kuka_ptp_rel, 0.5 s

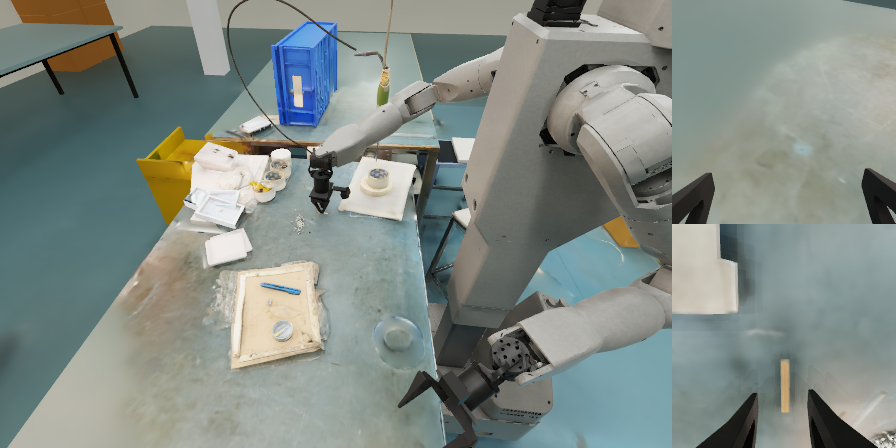R joints -47 -46 72 85 44 42 67, 570 -232 25, 0 -1 -100, 13 99 -1, 31. L joints -44 -1 32 -129 25 21 -10, 284 523 151, 77 52 -38, 56 -83 0, 89. Camera 412 736 819, 8 -74 -67, -99 -11 0

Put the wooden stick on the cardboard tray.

R: PTP_REL {A1 -1.89, A2 0.14, A3 4.07, A4 -1.08, A5 0.38, A6 -1.41, A7 -2.94}
R: GRIP(31.9)
L: GRIP(89.3)
